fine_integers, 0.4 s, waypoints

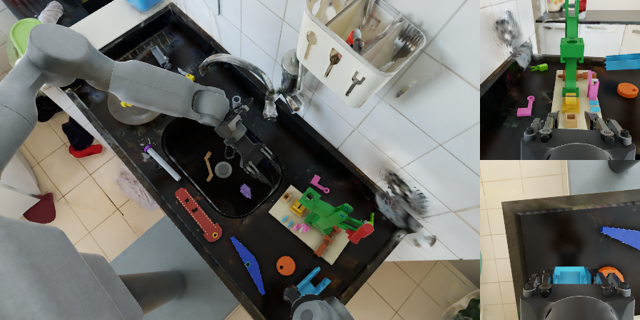R 342 -327 223, 8 -1 -100, 7 100 -1, 48. L 530 -56 258, 10 -87 -49, -99 -12 0, 42. Camera 293 -157 1080, 23 25 -94, 73 -68 0
34192,-32713,22294,1126,30628,-160,4798,53000,-5598,25791,16807,-15008,9873,4170

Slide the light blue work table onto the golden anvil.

32702,-24960,24146,-2080,30483,30,430,53018,-5579,25799,16790,-15015,9870,4186
